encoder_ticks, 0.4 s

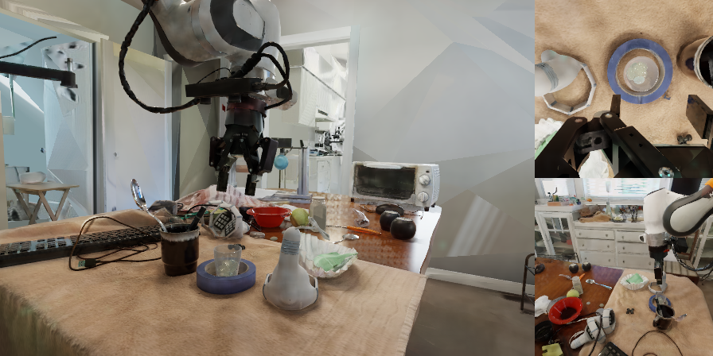R joints -5 6 11 -126 -4 122 -6, 493 44 169, -17 -4 -98, -25 97 0, 60. Camera 176 -395 244, 67 74 -9, 75 -67 3
1991,2119,2172,616,2004,3437,1975,60

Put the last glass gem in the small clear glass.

1990,2132,2171,628,2004,3436,1973,59
